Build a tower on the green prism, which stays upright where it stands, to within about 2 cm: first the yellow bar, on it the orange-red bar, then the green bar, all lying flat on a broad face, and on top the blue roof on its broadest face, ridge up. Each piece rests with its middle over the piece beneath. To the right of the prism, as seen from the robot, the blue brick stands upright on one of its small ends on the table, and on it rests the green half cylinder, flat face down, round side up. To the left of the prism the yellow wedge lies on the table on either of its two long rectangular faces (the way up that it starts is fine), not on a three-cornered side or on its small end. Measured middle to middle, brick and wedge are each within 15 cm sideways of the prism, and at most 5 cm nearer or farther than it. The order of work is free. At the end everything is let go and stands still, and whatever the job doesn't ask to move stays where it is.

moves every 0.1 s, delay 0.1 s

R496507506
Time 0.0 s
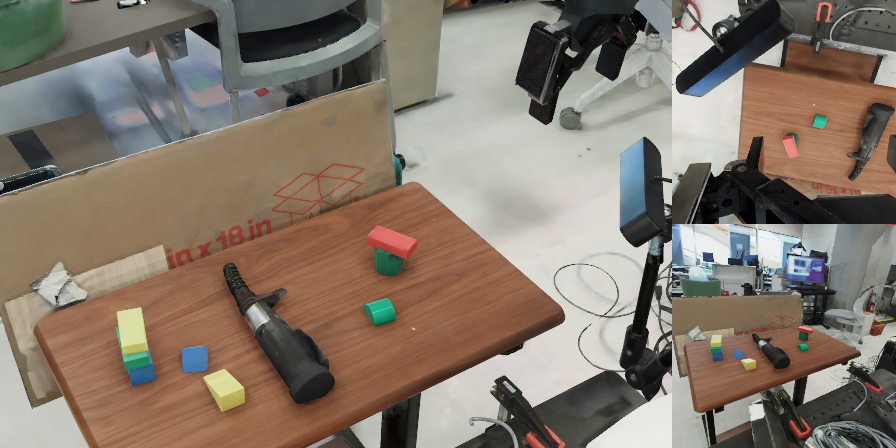C538 R553605429499598518425511435084e589542303

R492514512499499500500
R484529525498498500500
R479537533498496500500
R475543540498495500493
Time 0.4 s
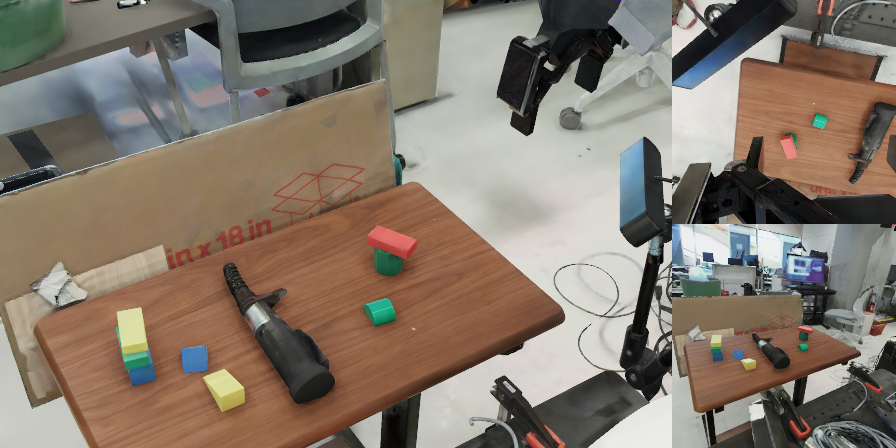C538 R549613436499599516426510433084e586538311

R474545542497495500493
R474546543496494500490
R474546544496493500495
R474546543496494500492
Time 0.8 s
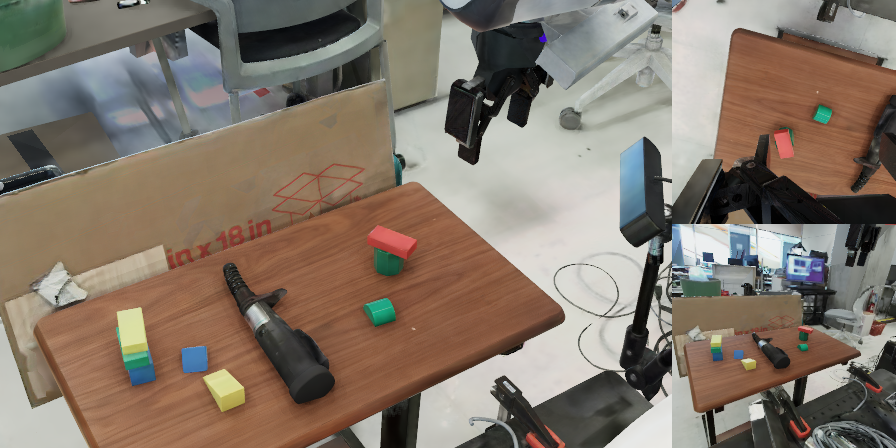C538 R539633453498599511432507427074e575531337

R474546542496494499495
R474547541496494499492
R474548541497494500495
R476549540497494500493
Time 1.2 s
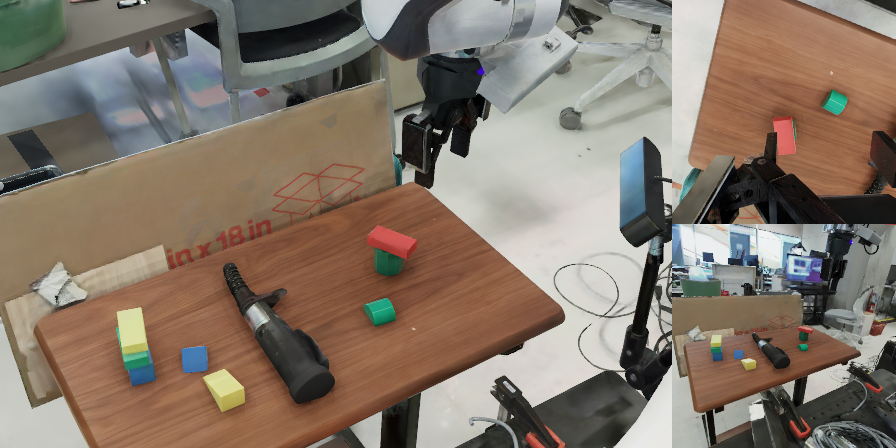C538 R529653470499600506439504421064e559535363

R476550539496494499500
R478549533497495499494
R481547529497496500500
R490535517
